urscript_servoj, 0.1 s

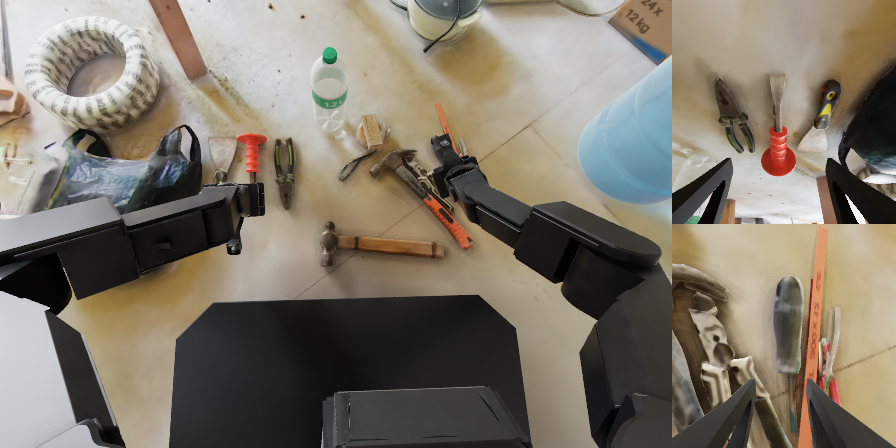R joints -39 28 83 -51 -56 -21 22, 504 -281 63, 55 -9 -83, 30 -91 30, 40. L joints 48 -38 -94 90 -85 -53 21, 417 217 147, 35 2 -94, 0 100 2, 71. Camera 156 42 951, 24 -4 -97, -4 -100 3
servoj([-0.6723, 0.4834, 1.4564, -0.8968, -0.9778, -0.3724, 0.3813]) # right
rq_move(154) # right
servoj([0.8367, -0.6559, -1.6409, 1.5711, -1.4840, -0.9310, 0.3716]) # left
rq_move(74) # left

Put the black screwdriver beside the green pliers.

servoj([-0.6769, 0.4850, 1.4518, -0.8974, -0.9807, -0.3740, 0.3776]) # right
rq_move(151) # right
rq_move(72) # left
